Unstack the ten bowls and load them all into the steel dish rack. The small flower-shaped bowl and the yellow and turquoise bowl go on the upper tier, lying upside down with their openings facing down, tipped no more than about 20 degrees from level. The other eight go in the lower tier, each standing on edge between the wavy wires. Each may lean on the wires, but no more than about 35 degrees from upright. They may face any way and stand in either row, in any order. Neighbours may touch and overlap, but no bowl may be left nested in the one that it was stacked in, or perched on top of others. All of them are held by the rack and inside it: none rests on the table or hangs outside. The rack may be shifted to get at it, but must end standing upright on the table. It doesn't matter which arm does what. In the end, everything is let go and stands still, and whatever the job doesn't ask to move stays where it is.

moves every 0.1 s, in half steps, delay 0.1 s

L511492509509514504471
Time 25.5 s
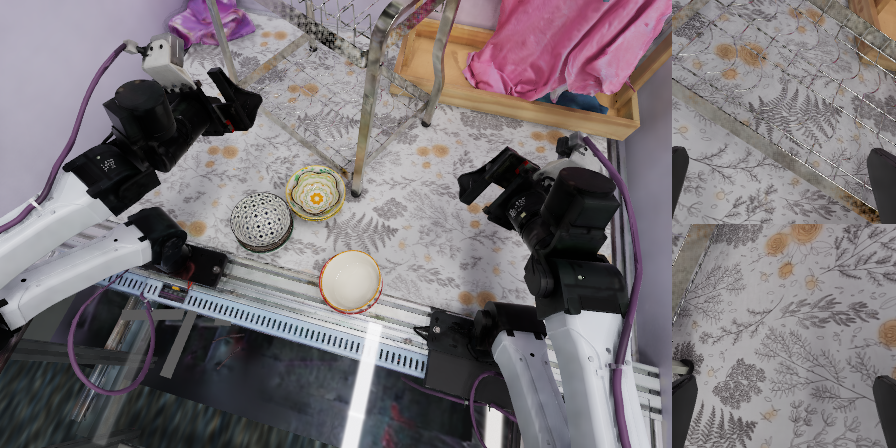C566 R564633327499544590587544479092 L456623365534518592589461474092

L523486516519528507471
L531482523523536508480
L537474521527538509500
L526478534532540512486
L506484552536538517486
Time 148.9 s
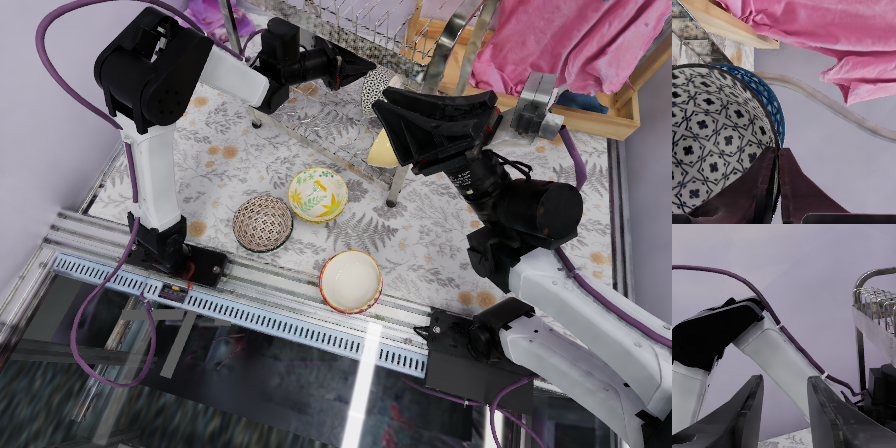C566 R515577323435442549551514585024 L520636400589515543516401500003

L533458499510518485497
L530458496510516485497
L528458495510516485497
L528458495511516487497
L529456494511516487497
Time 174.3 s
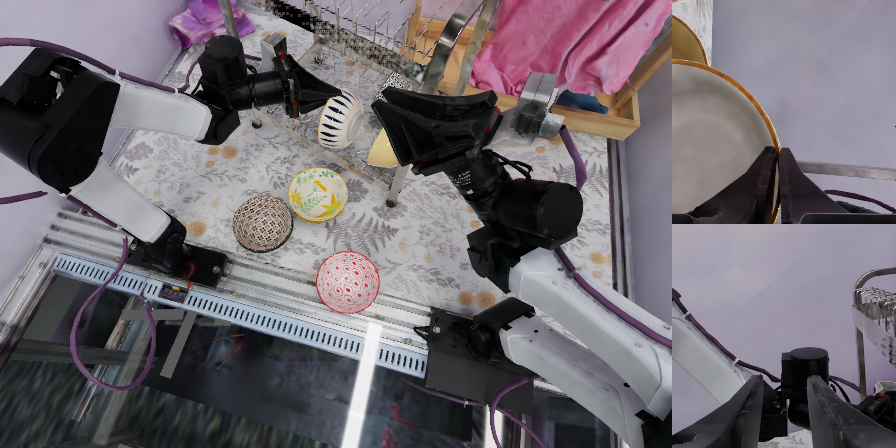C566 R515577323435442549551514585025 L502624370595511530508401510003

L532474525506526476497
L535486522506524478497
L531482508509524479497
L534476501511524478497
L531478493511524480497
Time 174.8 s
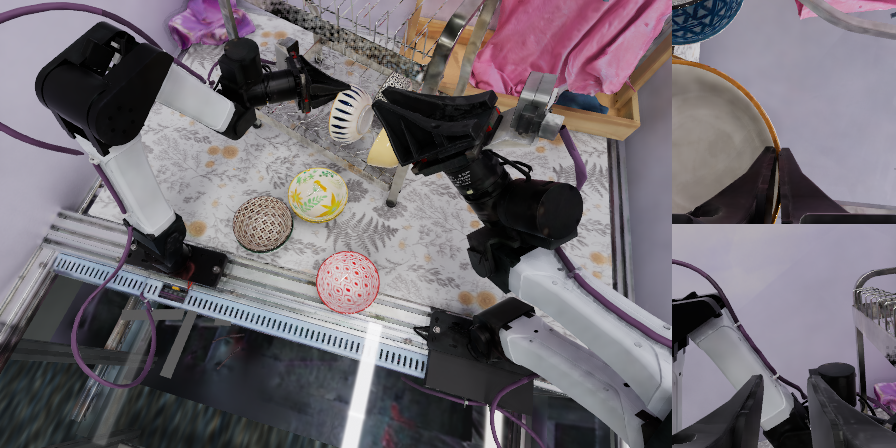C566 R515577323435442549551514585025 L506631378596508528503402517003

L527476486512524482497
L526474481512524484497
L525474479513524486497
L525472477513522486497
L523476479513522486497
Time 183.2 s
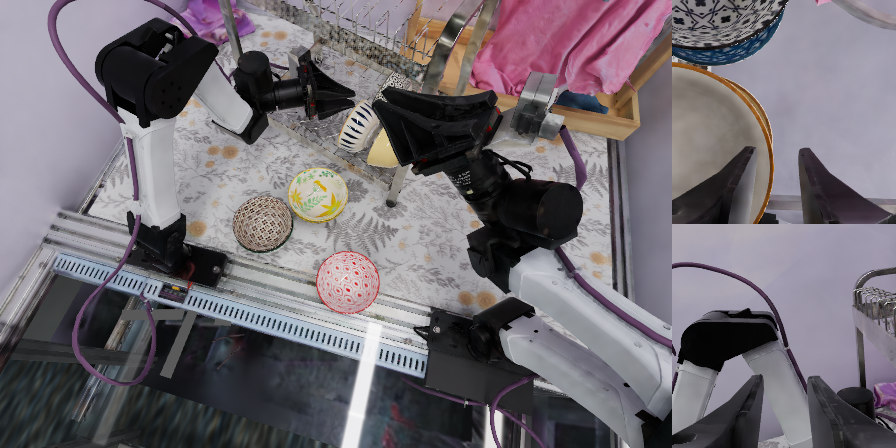C566 R515577323435442549551514585025 L509640381598503520501401512022

hold
L489494497501496502500
L476488496501494504500
L466474489504490505500
L460460482506488509500
L470446465518488514500
L483444453527490522500
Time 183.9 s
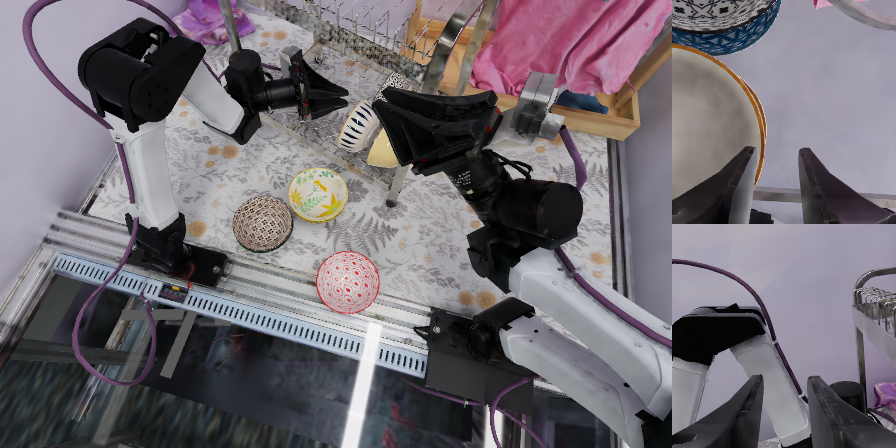C566 R515577323435442549551514585025 L505637380597505523502401512022

L501468444533488530500
L516494438537486538500
L527536426535488544500
L529566426530488550500
L516572446523488546500
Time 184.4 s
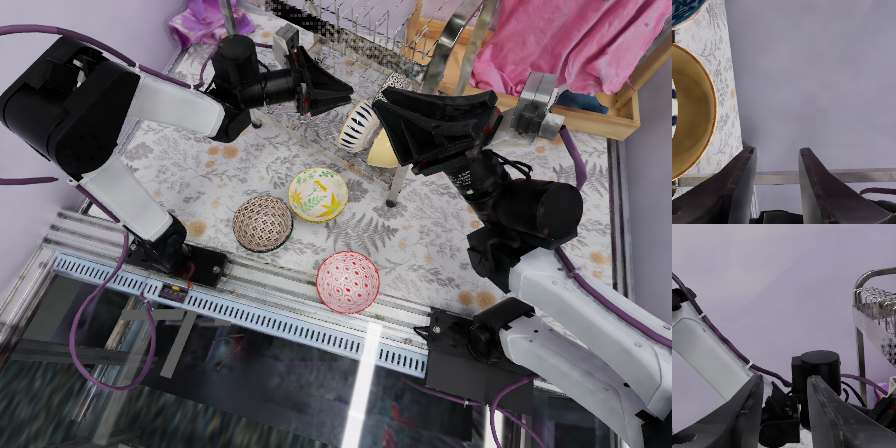C566 R515577323435442549551514585025 L507626368596510528513401489022

L508570446523486546500
L500564440525486547500
L495554445523488539500
L494542433528492540500
L488538435531490543500
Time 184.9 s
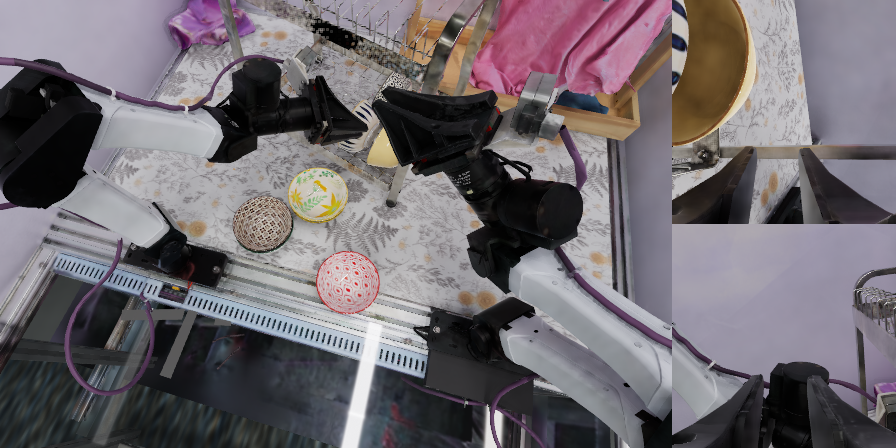C566 R515577323435442549551514585025 L512633355591526532534409477022

L484538448525488539500
L483534436529492540500
L478536442532488541500
L477538454527488538500
L478532444529492540500
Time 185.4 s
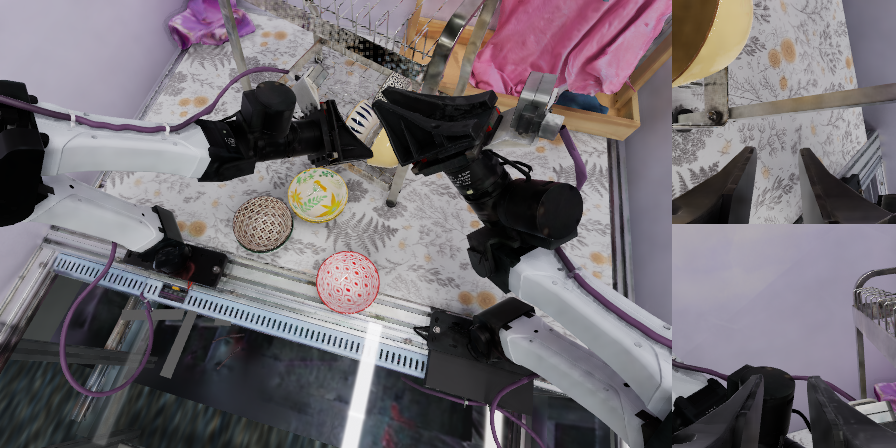C566 R515577323435442549551514585025 L514634341586535537549421463022

L475530447532490541500
L477522461528488536500
L481508447532492533500
L480500451536492532500
L479500460533492528500
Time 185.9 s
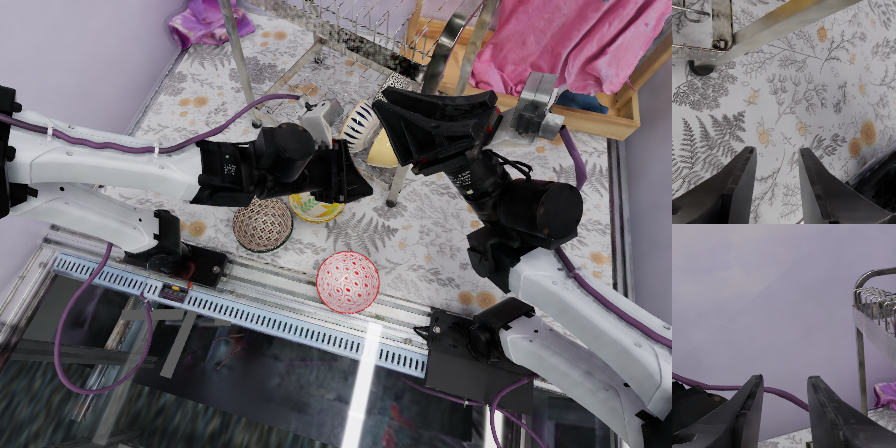C566 R515577323435442549551514585025 L513639327579546542562437453022

L478498448535494530500
L474502451536492534500
L473502464533492530500
L473508454536494532500
L465514456539492535500
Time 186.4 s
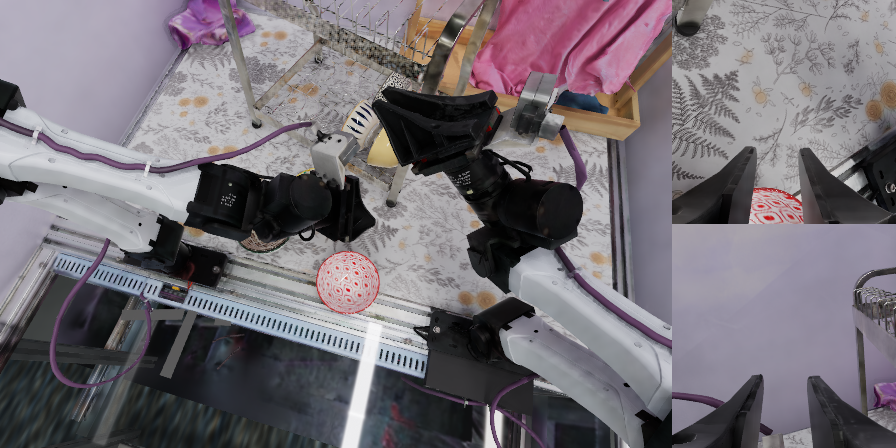C566 R515577323435442549551514585025 L513637312574549546566454441022

L466514466536490532500
L466510453538494531500
L462508459539492531500
L463506473536492525500
L462506461540496526500
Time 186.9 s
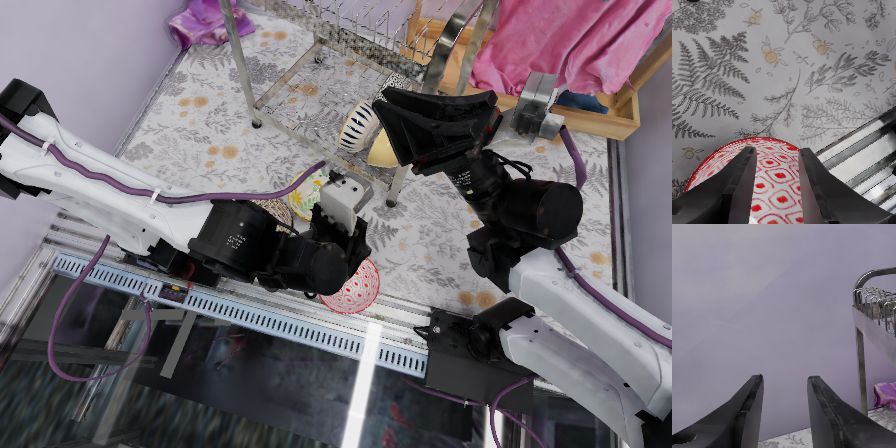C566 R515577323435442549551514585025 L511639299568552552570476432022

L456506462545496527500
L463502477539494522500
L462502467544498523500
L457502472548498524500
L467498455552502523500
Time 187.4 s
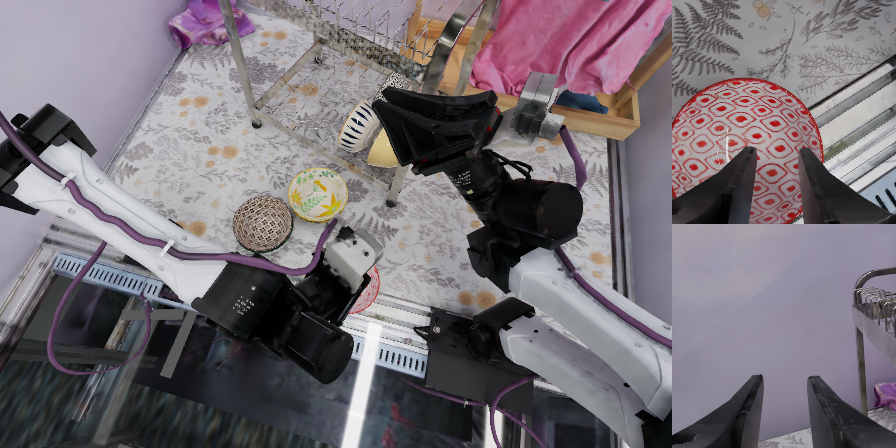C566 R515577323435442549551514585025 L508641287563551558569497427022

L471498448551506521500
L472492466546506516500
L478494489543502513500
L484498502538500510500
L489502505536502509500
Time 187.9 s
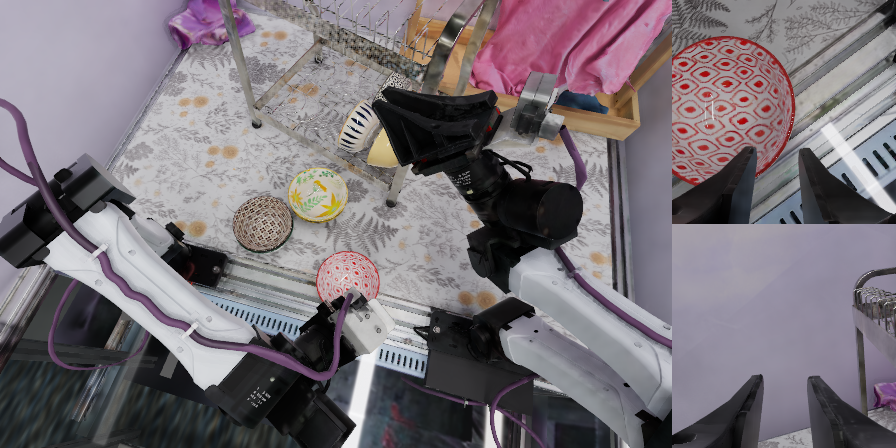C566 R515577323435442549551514585025 L507644274561548563563517425022

L489504505531502508500
L489498507528504505500
L493492504526504503500
L493490506526504503500
L495492504526504503500
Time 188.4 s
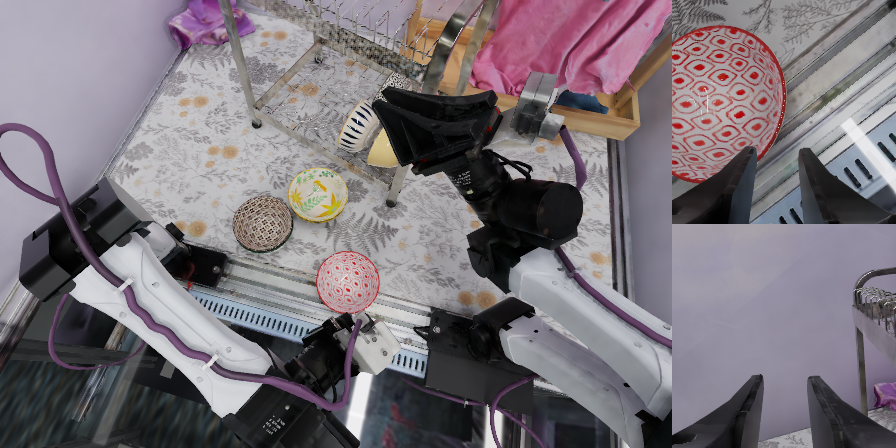C566 R515577323435442549551514585025 L508649271560546565561526425022

L495492504526504503500
L492490508526504503500
L491484511523502502500
L490480515523502500500
L490476515520502499500
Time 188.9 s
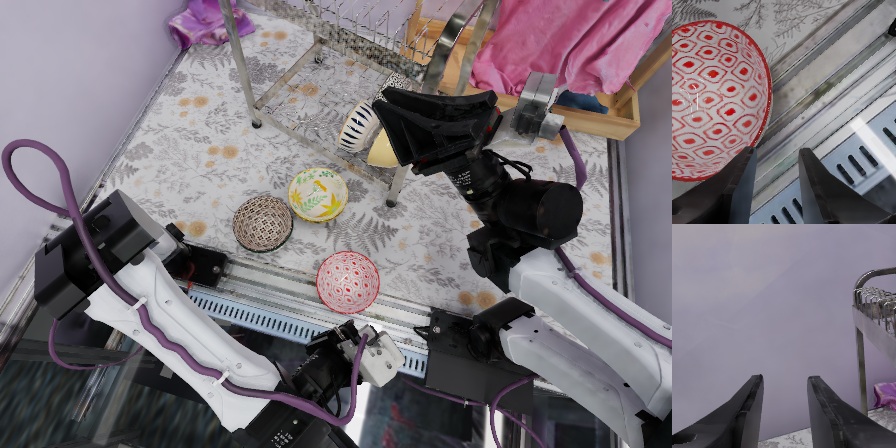C566 R515577323435442549551514585025 L508651269560545566560529426022

L490478515520502499500
L490478515520502499500
L492480515518502499500
L493486512515500500500
L496490509508500500500
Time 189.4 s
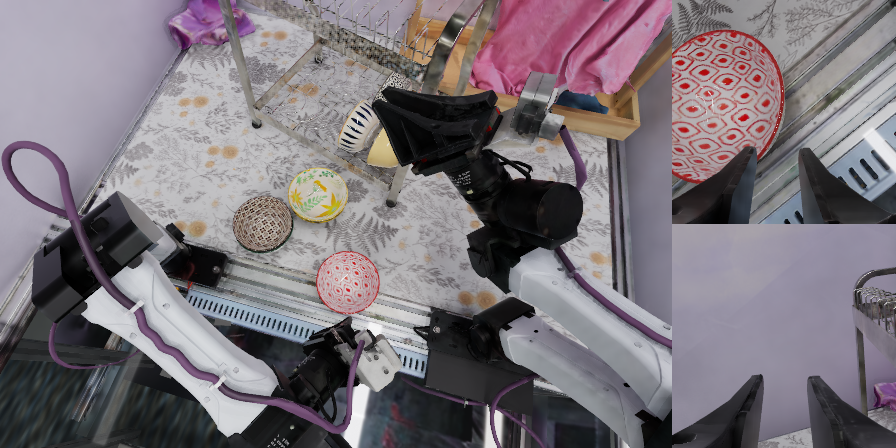C566 R515577323435442549551514585025 L507649270561541568559533427022

L499496504
hold
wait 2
L515508502
L529512507497502497500
L537518515
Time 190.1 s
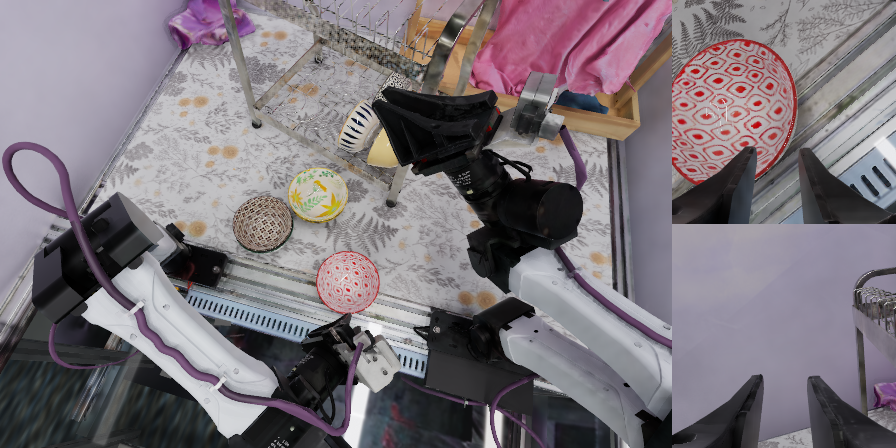C566 R515577323435442549551514585025 L507648271561538569559536428022

L540522524
L537528536
L533528537504500501500
L531524531
L528522528
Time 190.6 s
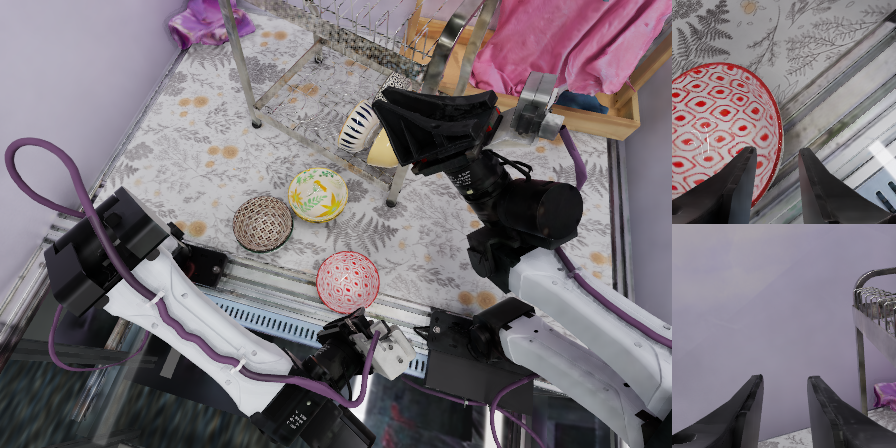C566 R515577323435442549551514585025 L513651275562538569560534428022

L522528533505500503500
L515534539507498504500
L509528533505498505500
L504524522505498505500
L503516512
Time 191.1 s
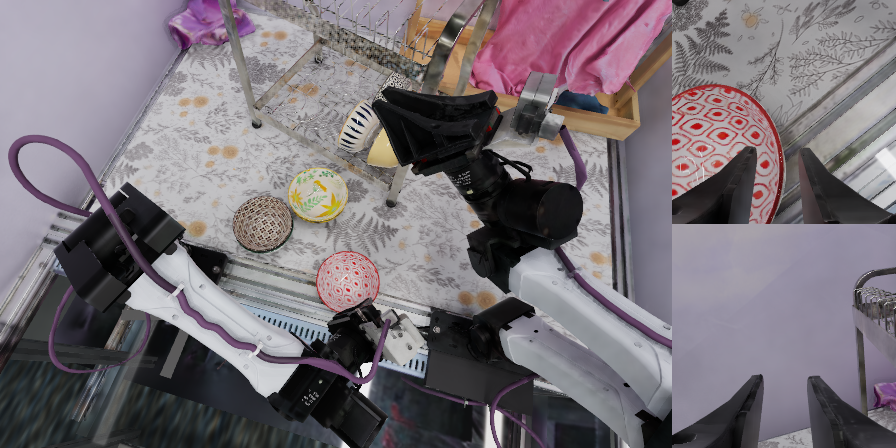C566 R515577323435442549551514585025 L517654279561537570561536429022

L501512510
L507516511500500500500
L514518513499502496500
L511526516
L505528517500500500500
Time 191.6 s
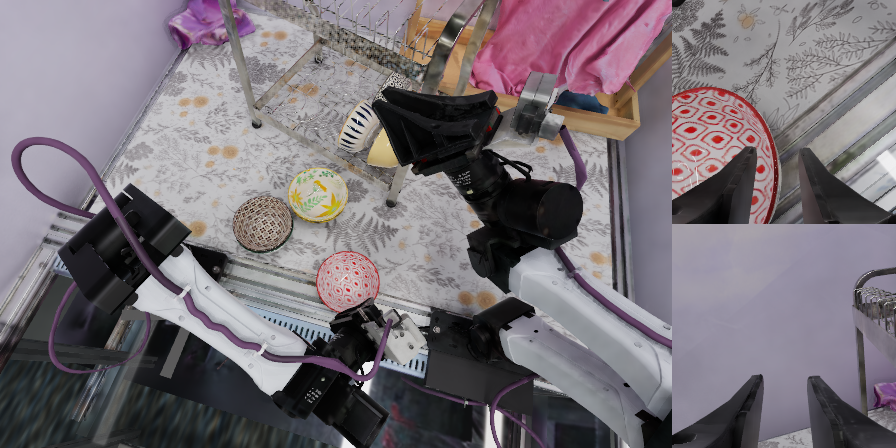C566 R515577323435442549551514585025 L517656280561536570560536429022

L502524514
L499522513
L494526516501500504500
L492528517504500505500
L492526517504500505500
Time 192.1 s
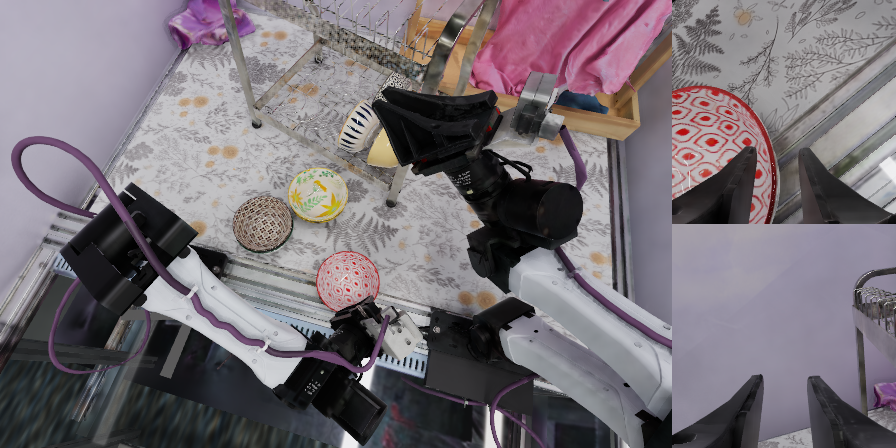C566 R515577323435442549551514585025 L517659281562536570560535428022

L495520512
L497516511
L498512509
L498510509
L497510511
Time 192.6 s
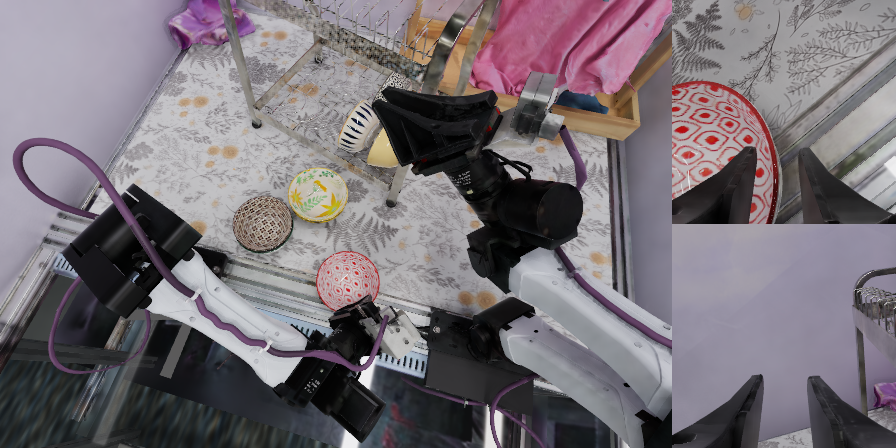C566 R515577323435442549551514585025 L517661282561536570560536429022

L497510511
L498510509
L500506506
hold
hold
